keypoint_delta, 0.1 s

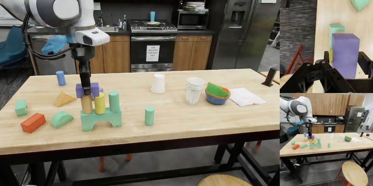R -174 309 563, 0 100 1, -24 -1 97, 53. Camera 487, 1 50 87, 100 -3 0

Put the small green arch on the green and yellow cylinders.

R500499501504501481495500518
